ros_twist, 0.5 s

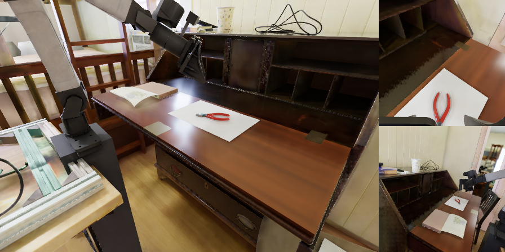R 359 -171 146, 57 -64 -52, -75 -67 1, 74. Camera -76 -588 303, 59 65 -49, 73 -68 -2

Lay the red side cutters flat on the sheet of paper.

finished: true
